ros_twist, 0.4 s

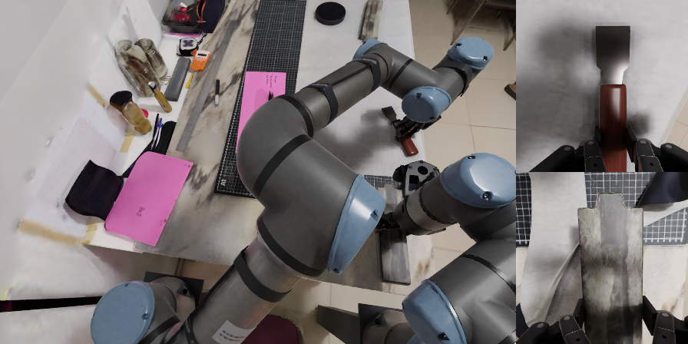R 249 -250 94, -1 0 -100, 0 -100 0, 65. L 568 -337 20, -1 0 -100, 37 -93 0, 31. Camera 77 6 742, 40 11 -91, 14 -99 -6

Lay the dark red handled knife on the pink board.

right_twist: {linear: {x: 0.000, y: 0.000, z: 0.000}, angular: {x: 0.00, y: 0.00, z: 0.00}}
right_gripper: {position: 0.025}
left_twist: {linear: {x: -0.001, y: 0.000, z: 0.068}, angular: {x: 0.00, y: 0.00, z: 0.00}}
left_gripper: {position: 0.000}
